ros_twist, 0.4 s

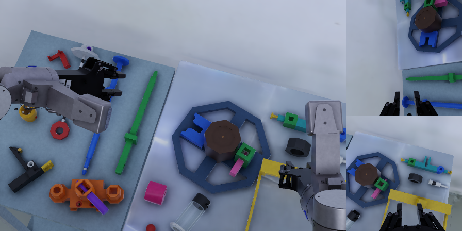R 446 -147 152, 55 15 -82, 26 -96 0, 27. L 508 199 152, 53 -56 -64, -76 2 -65, 25. Camera 104 -29 1031, 39 12 -91, 29 -96 0

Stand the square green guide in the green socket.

right_twist: {linear: {x: -0.001, y: -0.001, z: -0.001}, angular: {x: 0.00, y: 0.00, z: 0.00}}
right_gripper: {position: 0.027}
left_twist: {linear: {x: -0.043, y: -0.022, z: -0.029}, angular: {x: 0.73, y: -0.06, z: -0.80}}
left_gripper: {position: 0.025}
